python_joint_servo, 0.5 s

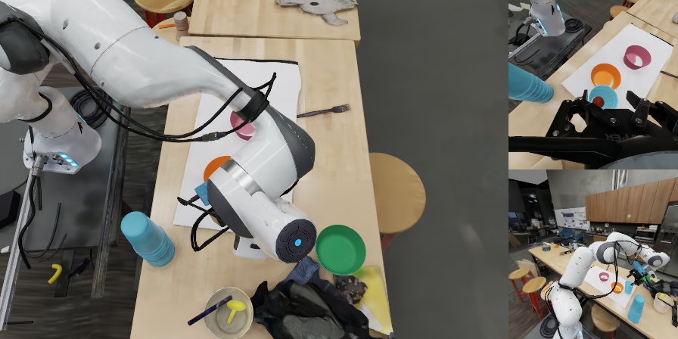R joints -19 33 -24 -86 27 80 10, 473 -263 143, -27 58 -77, 86 50 7, 88. Camera 493 -591 902, 3 45 -89, 100 -7 0
arm.servo_j([-0.327, 0.582, -0.423, -1.505, 0.465, 1.390, 0.178])
arm.gripper.move(0.088)

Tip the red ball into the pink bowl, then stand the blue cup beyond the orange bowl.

arm.servo_j([-0.406, 0.725, -0.418, -1.301, 0.523, 1.258, 0.283])
